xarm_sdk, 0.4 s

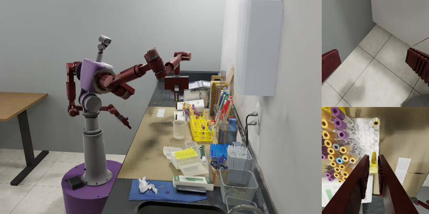R 433 -488 148, 0 -3 -100, -81 58 -2, 10. L 514 405 -398, 58 1 -81, -2 -100 -2, 92. Base. Head -42 33. Camera -698 -1939 762, 53 77 -34, 82 -57 0
right.set_servo_cartesian([432.9, -488.3, 147.9, -178.8, -1.2, -125.5])
right.set_gripper_position(96)
left.set_servo_cartesian([514.2, 404.8, -397.9, -178.3, -35.4, -2.3])
left.set_gripper_position(850)
base.move(0.0, 0.0, 0.0)
head.move(-41.9, 33.0)

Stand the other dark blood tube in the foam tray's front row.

right.set_servo_cartesian([432.0, -485.3, 145.4, -179.4, -1.3, -125.6])
right.set_gripper_position(0)
left.set_servo_cartesian([514.2, 404.8, -397.9, -178.3, -35.5, -2.3])
head.move(-41.8, 32.9)
